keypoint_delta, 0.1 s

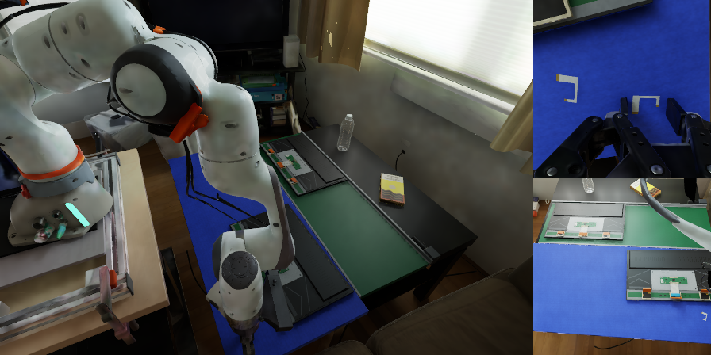R -53 819 286, 0 100 0, 20 0 -98, 46. Camera 856, 0 66 75, 100 0 0

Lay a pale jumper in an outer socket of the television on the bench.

R501504500501500494499500503
